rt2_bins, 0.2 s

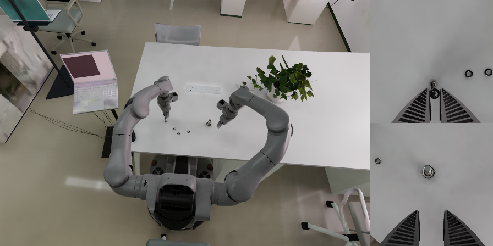R 533 -244 129, 11 9 -99, 65 -76 1, 43. L 601 145 80, 0 0 -100, -80 -60 0, 17. Camera -170 -23 1293, 51 2 -86, 8 -100 3

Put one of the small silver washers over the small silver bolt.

0 128 128 128 128 128 128 163 128 129 127 128 128 128 227
